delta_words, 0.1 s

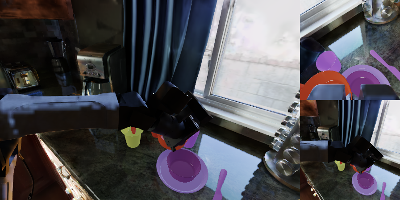R 109 348 353, 68 61 41, 32 25 -91, 1. Camera 490, 1 47 88, 100 -2 0

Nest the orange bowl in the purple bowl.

R right 4 up 1 near 11 tipaway 1 ccw 2 tipright 3 close 1
